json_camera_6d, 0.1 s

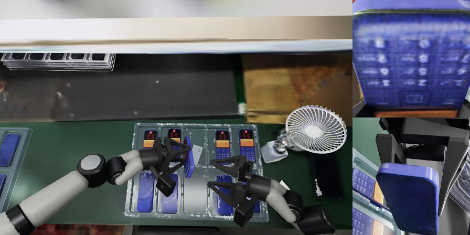R 97 148 545, -92 -19 35, 0 -88 -47, 72. L 24 109 606, 90 -3 43, -24 81 54, 51. Camera 772, -3 -39 -92
{"right": {"position": [0.097, 0.148, 0.545], "rotation": [-0.398, 0.433, -0.809, 0.005, -0.881, -0.474], "gripper": 0.072}, "left": {"position": [0.024, 0.109, 0.606], "rotation": [0.365, 0.590, -0.720, -0.237, 0.807, 0.541], "gripper": 0.051}}

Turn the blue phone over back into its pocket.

{"right": {"position": [0.068, 0.143, 0.544], "rotation": [-0.383, 0.451, -0.806, -0.014, -0.876, -0.483], "gripper": 0.072}, "left": {"position": [0.016, 0.116, 0.592], "rotation": [0.329, 0.480, -0.813, -0.040, 0.867, 0.496], "gripper": 0.041}}
